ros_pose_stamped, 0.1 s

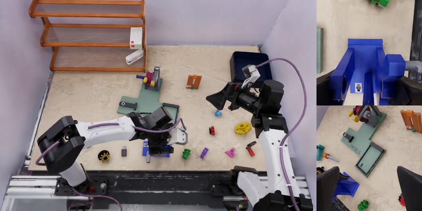R 286 -217 246, 71 63 -32, 43 -75 -50, 90. L 157 -13 59, -2 -51 -86, -100 5 0, 65. Camera -154 12 966, 48 -1 -88, 0 -100 1
right_pose: {position: {x: 0.2859, y: -0.2165, z: 0.2457}, orientation: {x: -0.809, y: -0.065, z: -0.469, w: 0.349}}
right_gripper: {position: 0.0896}
left_pose: {position: {x: 0.1568, y: -0.0133, z: 0.0594}, orientation: {x: 0.665, y: -0.699, z: 0.183, w: 0.189}}
left_gripper: {position: 0.0649}

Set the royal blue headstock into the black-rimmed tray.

left_pose: {position: {x: 0.1550, y: -0.0065, z: 0.0768}, orientation: {x: 0.673, y: -0.696, z: 0.170, w: 0.181}}
left_gripper: {position: 0.0237}
